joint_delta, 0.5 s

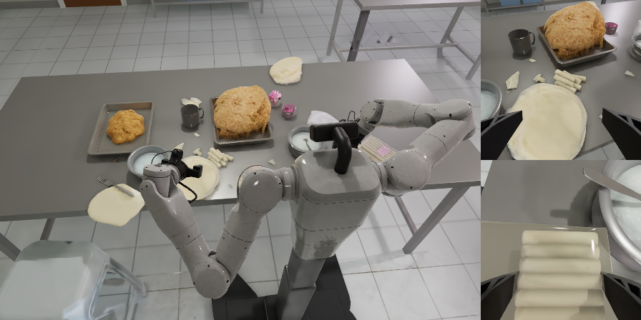R joints 24 -32 -53 -93 44 1 53, 391 -232 65, -5 44 -90, 99 12 0, 76. L joints 130 -63 -167 -127 -15 50 -82, 257 423 237, 76 -30 -58, -36 -93 1, 90. Camera -529 318 1125, 66 -7 -75, -11 -99 0

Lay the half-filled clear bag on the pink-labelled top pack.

R540520498487497512533497
